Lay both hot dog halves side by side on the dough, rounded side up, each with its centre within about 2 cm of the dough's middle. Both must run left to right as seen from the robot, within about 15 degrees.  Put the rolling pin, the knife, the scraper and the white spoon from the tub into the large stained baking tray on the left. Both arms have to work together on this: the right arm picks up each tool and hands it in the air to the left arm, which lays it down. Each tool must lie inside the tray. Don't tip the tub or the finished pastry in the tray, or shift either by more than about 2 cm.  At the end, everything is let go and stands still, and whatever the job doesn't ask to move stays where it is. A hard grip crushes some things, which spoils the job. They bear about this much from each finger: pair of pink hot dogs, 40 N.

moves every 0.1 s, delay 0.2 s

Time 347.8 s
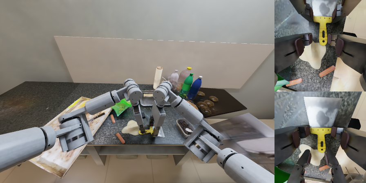C537 R538692360495600497506497400078e594616308 L517684360524597503511500401066e425601315 E500537

hold
hold
hold
hold
hold
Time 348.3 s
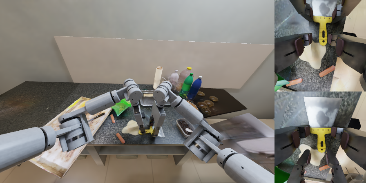C537 R538692360495600497506497400078e594616308 L517684360524597503511500401066e425601315 E500537

hold
hold
L500500500500500500505
hold
hold
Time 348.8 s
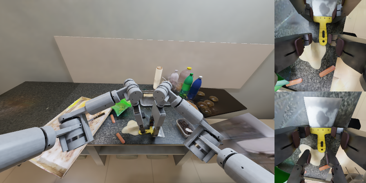C537 R538692360495600497506497400078e594616308 L517684360524597503511500401068e425601315 E500537

L500501500500500500506
hold
hold
hold
hold
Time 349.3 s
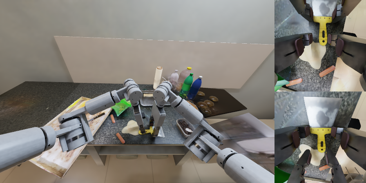C537 R538692360495600497506497400078e594616308 L517684360524597503511500401072e425601315 E500537

hold
hold
hold
L500500500500500500505
hold
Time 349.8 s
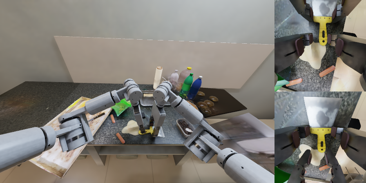C537 R538692360495600497506497400078e594616308 L517684360524597503511500401072e425601315 E500537

hold
L500500500500500500505
hold
hold
hold
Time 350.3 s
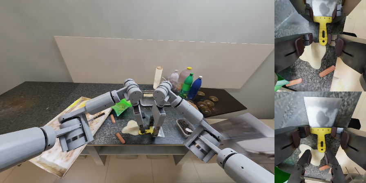C537 R538692360495600497506497400078e594616308 L517684360524597503511500401068e425601315 E500537

hold
L500501500500500500505
hold
hold
R500500496 L500500500500500500505
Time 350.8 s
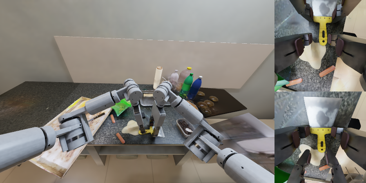C537 R538692360495600497506497400078e594616308 L517684360524597503511500401066e425601315 E500537

R501500493
R501501491
R501501490 L500500500500500500506
R500501490
R500501490
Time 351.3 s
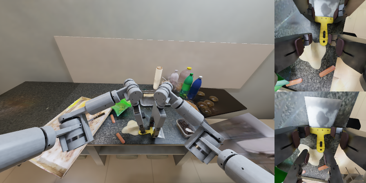C537 R538692357495600497506498400077e595618307 L517684360524597503511500401067e425601315 E500537

R501501490
R501501489
R501501489
R501501490
R500501490
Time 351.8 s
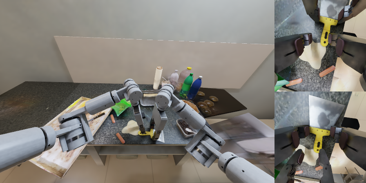C537 R539692352495600497506498400077e596621305 L517684360524597503511500401070e425601315 E500537

R500501489 L500501500500500500505
R501501489
R501501490
R500500491
R500500491
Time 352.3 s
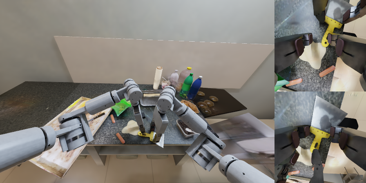C537 R539692346495600497506498400077e597624303 L517684360524597503511500401071e425601315 E500537

R500501495 L500500500500500500505
hold
hold
L500500500500500500505
hold
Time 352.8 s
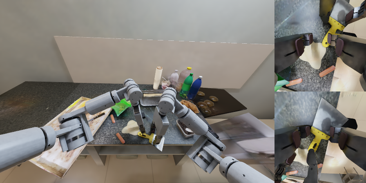C537 R539692344495600497507497400077e597625301 L517684360524597503511500401072e425601315 E500537

hold
L500501500500500500505
hold
hold
hold
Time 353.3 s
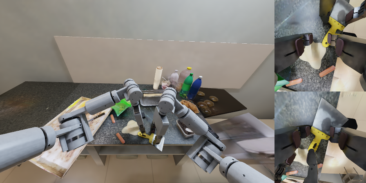C537 R539692344495600497507497400077e597625301 L517684360524597503511500401071e425601315 E500537

hold
L500500500500500500505
hold
hold
L500500500500500500506
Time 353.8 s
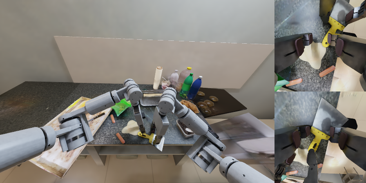C537 R539692344495600497507497400077e597625301 L517684360524597503511500401066e425601315 E500537

hold
hold
hold
hold
hold
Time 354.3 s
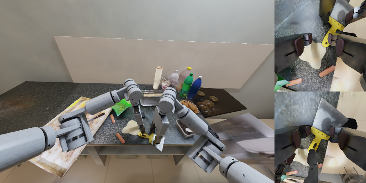C537 R539692344495600497507497400077e597625301 L517684360524597503511500401066e425601315 E500537

hold
hold
L500500500500500500505
hold
hold
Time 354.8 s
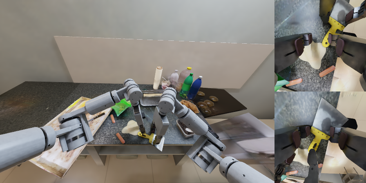C537 R539692344495600497507497400077e597625301 L517684360524597503511500401066e425601315 E500537

hold
hold
hold
hold
hold
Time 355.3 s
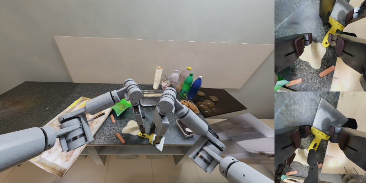C537 R539692344495600497507497400077e597625301 L517684360524597503511500401070e425601315 E500537

L500500500500500500506
hold
hold
L500501500500500500506
hold
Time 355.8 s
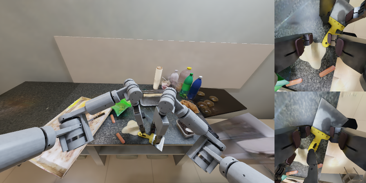C537 R539692344495600497507497400077e597625301 L517684360524597503511500401071e425601315 E500537

hold
hold
hold
hold
hold
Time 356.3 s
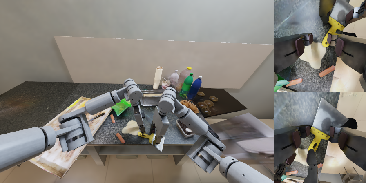C537 R539692344495600497507497400077e597625301 L517684360524597503511500401072e425601315 E500537

hold
L500500500500501500505
hold
hold
hold
